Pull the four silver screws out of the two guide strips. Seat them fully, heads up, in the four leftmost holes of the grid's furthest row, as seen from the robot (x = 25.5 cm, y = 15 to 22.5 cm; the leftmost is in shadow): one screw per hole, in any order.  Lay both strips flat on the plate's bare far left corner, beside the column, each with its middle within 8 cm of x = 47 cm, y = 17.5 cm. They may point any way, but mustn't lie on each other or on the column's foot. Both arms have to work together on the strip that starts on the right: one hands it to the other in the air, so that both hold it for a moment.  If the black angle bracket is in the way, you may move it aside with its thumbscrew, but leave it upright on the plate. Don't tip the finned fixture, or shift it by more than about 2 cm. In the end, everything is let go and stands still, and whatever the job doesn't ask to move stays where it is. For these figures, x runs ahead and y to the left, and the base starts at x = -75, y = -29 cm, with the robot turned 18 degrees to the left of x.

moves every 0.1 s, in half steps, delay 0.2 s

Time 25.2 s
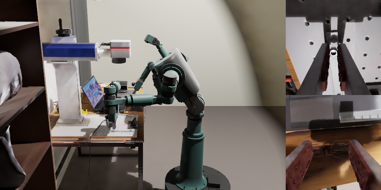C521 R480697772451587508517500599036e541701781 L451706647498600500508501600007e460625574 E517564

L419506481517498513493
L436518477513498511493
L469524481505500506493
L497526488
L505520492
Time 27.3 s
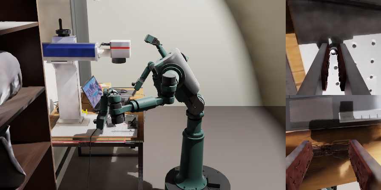C521 R480696772451587508517500599035e541701782 L434712639486598513510488599007e466630563 E517564

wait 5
L500502498493500491493
L496500500483498485493
L498500502479498482493
L498502504479500482493
L500502502489502491493
hold
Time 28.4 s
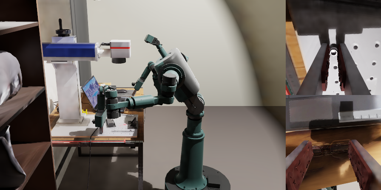C521 R480696773451587508517500599035e541701782 L434713639499600499508501600007e461628570 E517564

hold
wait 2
L500500498500500500514
L500500498500500500510
hold
hold
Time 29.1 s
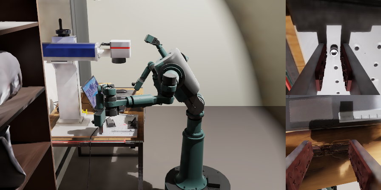C521 R480696772451587508517500599035e541701782 L434713639499600497508503600018e459626574 E517564

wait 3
L504486502
L507472507
L531464509500498500505
L554462506500498500505
L585480513
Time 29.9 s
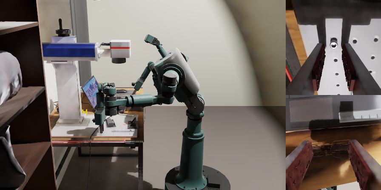C521 R480696772451587508517500599035e541701782 L438709640500600497508503600020e460625574 E517564

L609498519
L617502522
L616502524
L597502520
L579502515
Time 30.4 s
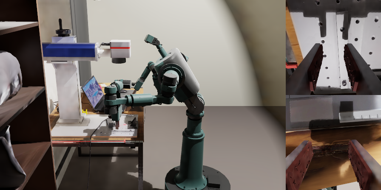C521 R480696772451587508517500599035e541701781 L466706645500600497507503600022e459624575 E517564

L553506508
L538508503
L522510502
L512510503
L506506502
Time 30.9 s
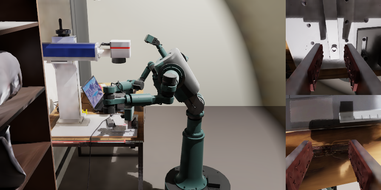C521 R480696772451587508517500599035e541701781 L480707647500600497508503600022e457626580 E517564

hold
hold
hold
L498510500500500500495
L494520498500502500495
L496518498
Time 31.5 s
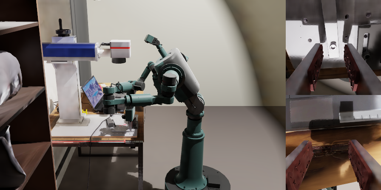C521 R480696772451587508517500599035e541701781 L480709648500600497508503600019e457627581 E517564

L500514500
L500508500500500500482
L500502500500500500482
L500500500500500500493
L500500500500500500493
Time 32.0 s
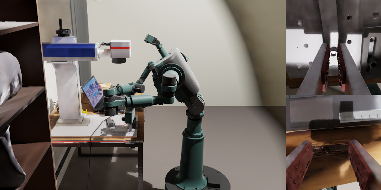C521 R480696772451587508517500599035e541701781 L480712648500600497509503600007e457629581 E517564

L500500500500498500493
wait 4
L500488500
L500474498
L470466501504500502493
L441464505506500504493
L405480504507500507493
L375496504511500511493
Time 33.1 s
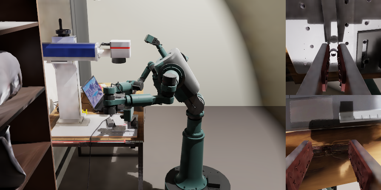C521 R480696772451587508517500599035e541701781 L474706648498600499508501600007e458626578 E517564

L369502501513498511493
L369504501513498509493
L386506501511498509493
L400510498509498509493
L442520493506498504493
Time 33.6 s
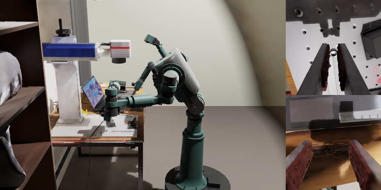C521 R480696772451587508517500599035e541701781 L440705649488599511509490599007e461626570 E517564

L479530490
L499524492
L509516493
L506508497
hold
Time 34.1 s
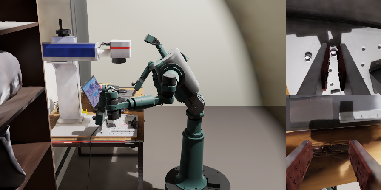C521 R480696772451587508517500599035e541701781 L432711647486598513509488599007e462629568 E517564

hold
hold
L502504498
L504508496
L504508494
L502508494
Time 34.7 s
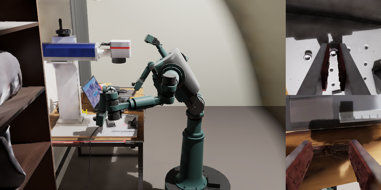C521 R480696772451587508517500599035e541701781 L433712647486598513509488599007e463630568 E517564

L504506494
L507504493
L507504493
L507504491
L506504495
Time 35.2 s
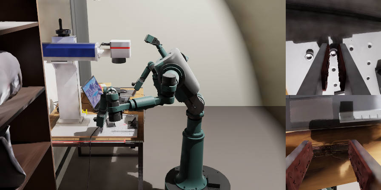C521 R480696772451587508517500599035e541701782 L434712646486598514510487599007e463630566 E517564

L502502498
hold
L502502496
L502502496
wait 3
L500502500491500493493
L498502500481500484493
L498502502479500482493
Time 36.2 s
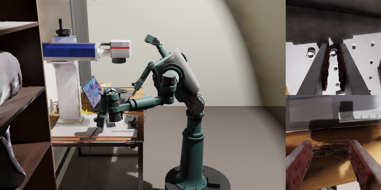C521 R480696773451587508517500599035e541701782 L434712646488599511509490599007e462630568 E517564

L502502502479500482493
L502502500489500489493
hold
hold
hold
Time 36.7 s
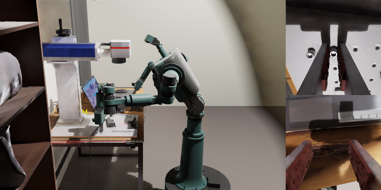C521 R480696773451587508517500599035e541701782 L434713646499600498508502600007e457626579 E517564

hold
L502502498498500500514
L502500500498500500510
L500500498
hold
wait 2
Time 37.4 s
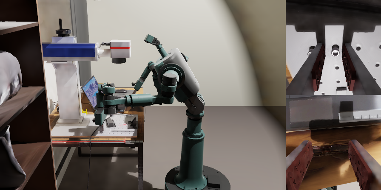C521 R480696772451587508517500599035e541701782 L434713645500600497508503600017e457626580 E517564

hold
L502486502
L503472506
L503456518
L504444528
L511458559502500500505
L519480586502500500505
L527498605
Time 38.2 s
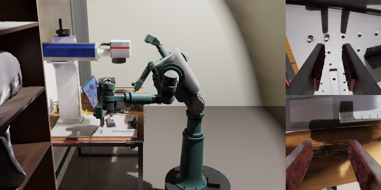C521 R479696772451587508517500599035e541701781 L436702652500600497508503600020e456621587 E517564

L532506617
L532506619
L532506619
L532504619
L532504619
